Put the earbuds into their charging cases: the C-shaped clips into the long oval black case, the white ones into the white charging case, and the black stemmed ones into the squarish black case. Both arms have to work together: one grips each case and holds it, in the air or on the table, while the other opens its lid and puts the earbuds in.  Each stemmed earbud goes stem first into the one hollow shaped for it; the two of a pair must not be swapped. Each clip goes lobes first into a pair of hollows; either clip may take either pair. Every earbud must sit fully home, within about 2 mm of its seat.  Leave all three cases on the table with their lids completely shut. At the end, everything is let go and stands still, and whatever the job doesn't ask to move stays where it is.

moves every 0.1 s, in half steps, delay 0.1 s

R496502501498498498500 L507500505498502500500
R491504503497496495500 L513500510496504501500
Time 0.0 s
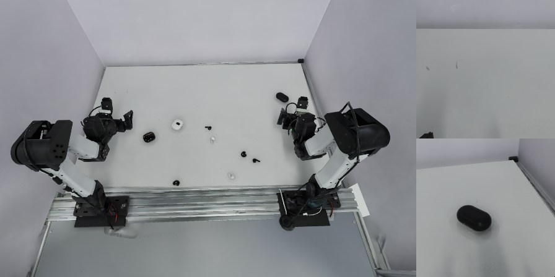C561 R597695397513530595599503485094 L406692396516529594599493485095

R483510505489490490500 L528496527492508501500
R474514510484484485500 L540488543491510503500
R465516515481476479493 L560472558489514504492
R458506522482470475493 L569470560485516506492
R462496520487474478495 L554480543485512506494
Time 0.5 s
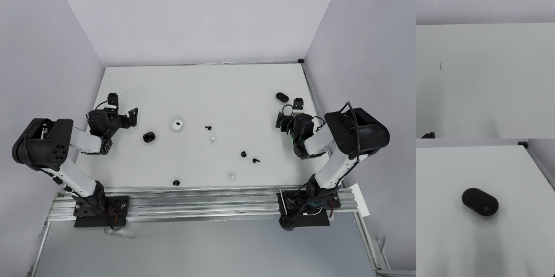C561 R593701397508539592600496493088 L414691403523535591597493478088

R461496516485472477500 L553474533483512507495
R460498512483470477500 L556472527480512509495
R464496512485474479500 L551464524485512508500
R462494510485470477492 L559450522486514510494
R461496506485468477492 L563450510484514510495
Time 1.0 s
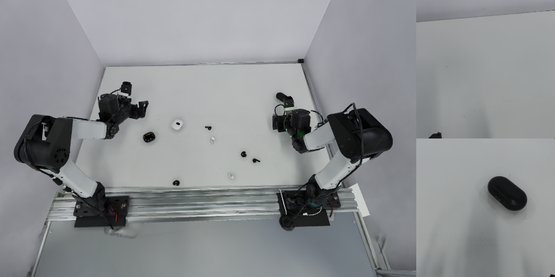C561 R587703398499549587598485510085 L427688408531546584595492469081

R465494506487472480495 L556454507484514510500
R463490504487470480500 L559444501486514510495
R461488502487468480500 L558442491484514512495
R465486501489470482500 L552444490486514512500
R464484498487468482492 L552434482486514512495
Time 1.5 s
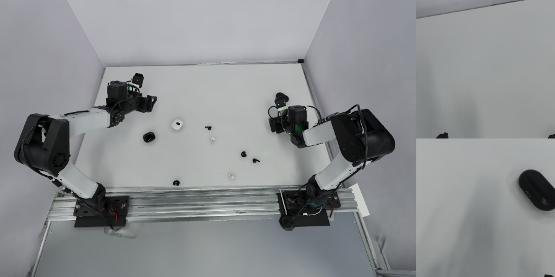C561 R581705397491559580593477528081 L439681409536556575592493461073

R462486494487466482492 L553432472486516514495
R464484494488466484495 L546436469486514514500
R465482488488466484500 L545428461488514514495
R466482486486464484500 L540428454488514514495
R466478486488466484500 L534430451488514514500
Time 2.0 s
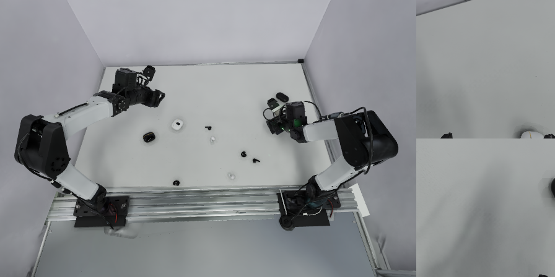C561 R577706394484568571584473546073 L450672404539565565588494453064

R464476484488464486492 L533424445488516512495
R465476478488464486492 L528424438488516514495
R467476477488464488494 L525424433488516514500
R468472473488464488495 L520424426488516514495
R468470471487462490500 L513424419488516514495
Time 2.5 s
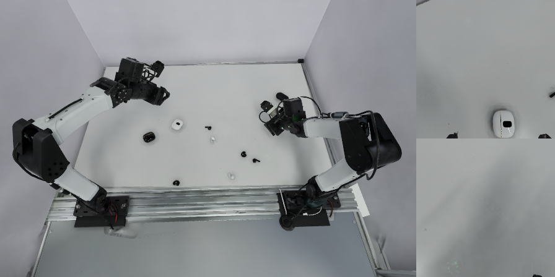C561 R572705390477576560572472563064 L458660395542573555582495444058

R469470469487462490500 L507428418489514517500
R469468465489460490500 L502428413489516517495
R470466461487460492500 L496428410489516517495
R470466457487460492500 L490432409489516517500
R471460455487460494492 L482434408489514517495
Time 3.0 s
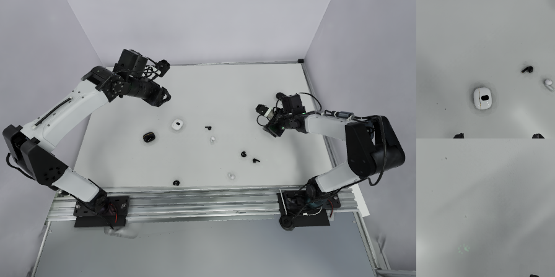C561 R567702384470583548556475579062 L462649381541580544577496436050

R471460451487460494492 L477436405489514517495
R474460447486460496495 L474440407491514517500
R474454437484456497500 L468442408492514515500
R472448425482450497500 L464444407492514515500
R472440412480446499492 L464456423494512513495
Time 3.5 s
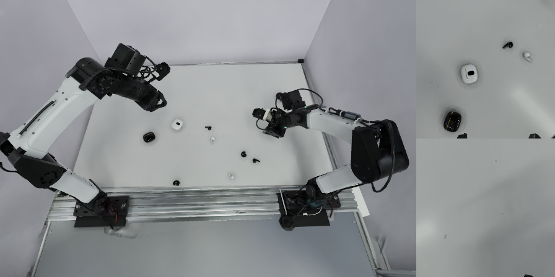C561 R563697376464587533537481591054 L461639366539585535571497429046

R473436404480444501492 L467464438496510512495
R482450420484456501495 L472478459499506508500
R487452419483458503500 L480482474499504506500
R488454421483462503500 L484482485
R486450425483462505500 L489480490
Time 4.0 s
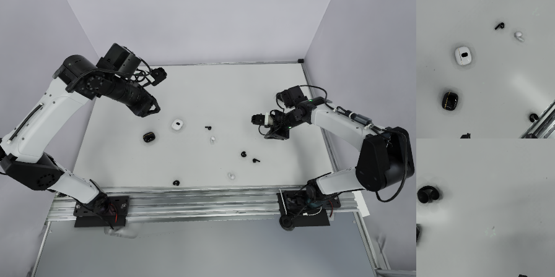C561 R560690364459590515514490599047 L459637360536588531568498427041

R487454441489470506500 L491482492
R490458446489474506494 L493482495
R492462450491478507494 L495484495
R491460454491480507495 L494486497
R490460460493482507500 L496492497
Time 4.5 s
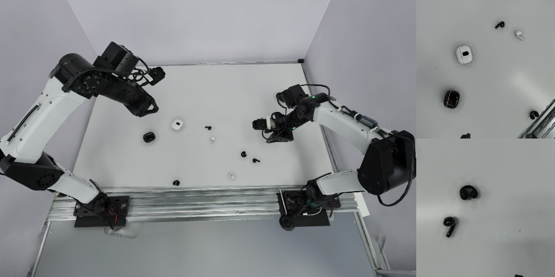C561 R559685357456590505501496600041 L458635359536588531568499426041

R492464464495482507500 L498496498
R493468468495484507500
R493468468495486507500
R493466470495486507500
R493466470497488508500
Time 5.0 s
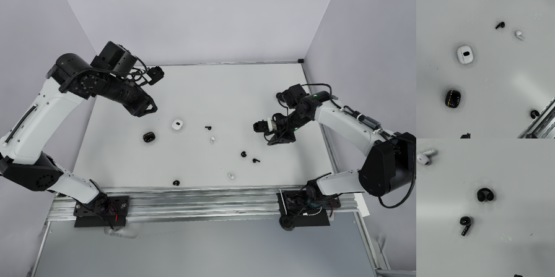C561 R559683353455590499496499600041 L457634359536588532567499426041

R492468474497488506500
R494472477497490506500
R493476483499492506500
R494478485499494506500
R494478487499494506500
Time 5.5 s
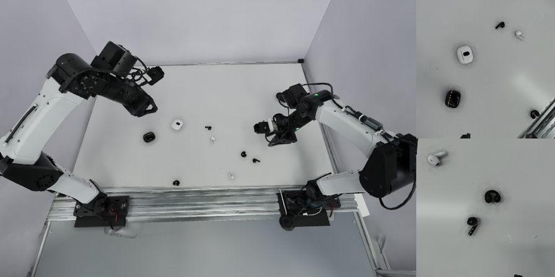C561 R559682352455589498493499600041 L457634359536588532567499426041

R494478487499494506500
R494480489499496506500
R495486491
R497494493
hold
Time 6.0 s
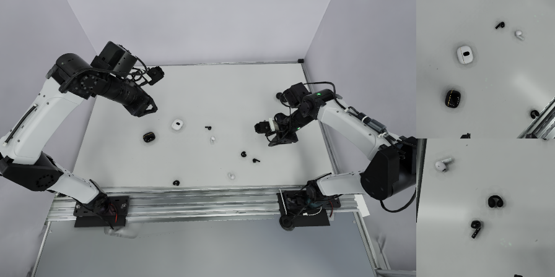C561 R558679350453588496491499600041 L457634359536588532567499426041

hold
hold
R501502504
R499502504
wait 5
L501506504500496500500
L503512507500492502500
L506530515497484504500
L506548523495476507500
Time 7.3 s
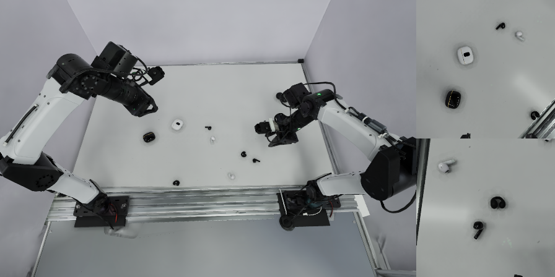C561 R558679350453588496491500600041 L458635359535588533568500427041

L509570534494464509506
L512582540494454511506
L510568536496462510500
L510574538496458510500
L507578542500454510500
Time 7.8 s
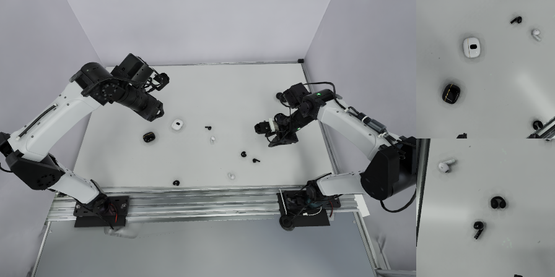C561 R558679350453588496491500600041 L459646363524590535580502441046

L503566533500462510500
L503578533502458512506
L501582533504454511506
L498568526504460511500
L496578526506458511500
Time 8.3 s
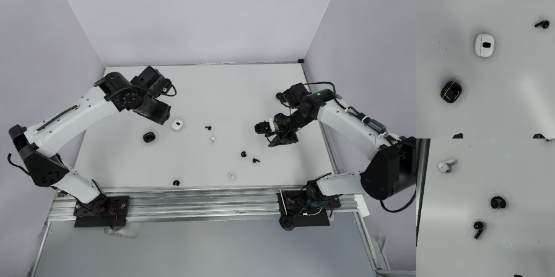C561 R558679350453588496491500600041 L460659366510591539591507460052

L493582529511454510500
L488596526514446512507
L486604524516444513507
L482600521522442512507
L475596518527442510500
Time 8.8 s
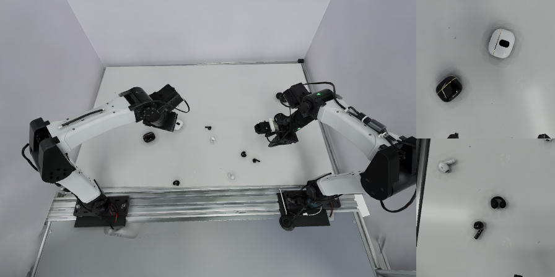C561 R558679350453588496490500600041 L460675368494589545598514484059

L469590517531444509505
L467586515535444508500
L462582512539446506506
L458578507544448505500
L453570503546452503505
